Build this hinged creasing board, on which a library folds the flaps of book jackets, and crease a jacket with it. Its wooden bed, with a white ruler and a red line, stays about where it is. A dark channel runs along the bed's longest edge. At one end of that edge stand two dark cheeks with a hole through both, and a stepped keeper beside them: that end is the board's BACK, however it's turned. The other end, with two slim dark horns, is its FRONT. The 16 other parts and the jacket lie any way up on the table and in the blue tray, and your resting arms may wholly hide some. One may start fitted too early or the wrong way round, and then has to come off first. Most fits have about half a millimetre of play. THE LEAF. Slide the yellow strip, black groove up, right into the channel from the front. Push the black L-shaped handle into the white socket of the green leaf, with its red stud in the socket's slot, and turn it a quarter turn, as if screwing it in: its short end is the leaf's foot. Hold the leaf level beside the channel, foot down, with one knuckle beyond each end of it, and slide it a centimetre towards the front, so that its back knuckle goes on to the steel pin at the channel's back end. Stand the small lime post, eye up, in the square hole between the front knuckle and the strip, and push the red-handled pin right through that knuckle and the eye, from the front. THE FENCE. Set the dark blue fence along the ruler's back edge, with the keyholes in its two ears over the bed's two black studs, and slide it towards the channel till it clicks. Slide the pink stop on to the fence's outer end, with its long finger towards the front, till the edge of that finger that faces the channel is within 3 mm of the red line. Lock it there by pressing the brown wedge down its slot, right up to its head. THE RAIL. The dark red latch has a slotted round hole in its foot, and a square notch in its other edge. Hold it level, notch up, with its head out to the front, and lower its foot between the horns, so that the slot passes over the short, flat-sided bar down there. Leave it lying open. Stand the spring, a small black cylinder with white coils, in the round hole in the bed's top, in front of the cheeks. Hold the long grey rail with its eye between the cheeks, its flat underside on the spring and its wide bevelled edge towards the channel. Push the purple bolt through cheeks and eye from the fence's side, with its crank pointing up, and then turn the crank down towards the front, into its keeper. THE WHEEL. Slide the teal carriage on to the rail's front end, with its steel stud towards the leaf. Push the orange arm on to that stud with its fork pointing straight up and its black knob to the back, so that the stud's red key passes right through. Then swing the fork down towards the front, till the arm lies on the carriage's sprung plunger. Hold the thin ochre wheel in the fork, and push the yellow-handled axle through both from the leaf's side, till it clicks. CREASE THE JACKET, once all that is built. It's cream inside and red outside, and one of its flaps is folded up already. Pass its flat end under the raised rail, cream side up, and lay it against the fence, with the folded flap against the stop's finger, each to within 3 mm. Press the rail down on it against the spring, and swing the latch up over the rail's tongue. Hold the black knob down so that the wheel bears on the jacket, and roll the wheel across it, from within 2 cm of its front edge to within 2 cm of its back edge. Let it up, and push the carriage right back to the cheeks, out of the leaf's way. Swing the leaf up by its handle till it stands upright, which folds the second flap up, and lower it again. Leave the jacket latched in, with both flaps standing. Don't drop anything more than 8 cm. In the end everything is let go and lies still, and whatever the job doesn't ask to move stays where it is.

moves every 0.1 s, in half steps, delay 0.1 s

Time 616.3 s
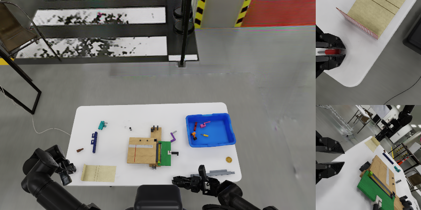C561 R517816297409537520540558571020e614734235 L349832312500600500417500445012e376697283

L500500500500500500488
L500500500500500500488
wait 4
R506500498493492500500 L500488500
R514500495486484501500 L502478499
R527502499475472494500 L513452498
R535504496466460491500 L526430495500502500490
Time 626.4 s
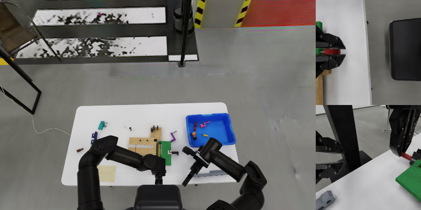C561 R534818291450564441542577548020e601735277 L494825308498600503400498504012e424717311

hold
L500498503
L499498506
L500500510
L500500513
L500500510
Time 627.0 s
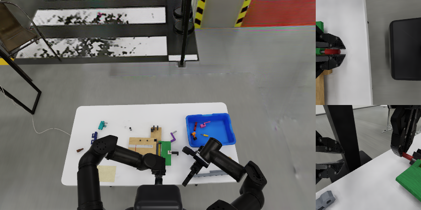C561 R534818291450564441542577548020e601735277 L493825309498600502400498504012e424717311

L502498506e494512495
Le494512495
hold
hold
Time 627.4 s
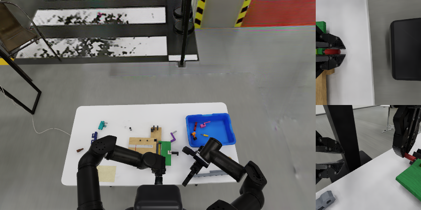C561 R534818291450564441542577548020e601735277 L494824310498600503400498503012e423718310

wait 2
L500502503
L500500510
L500500510497500500490
L502498509
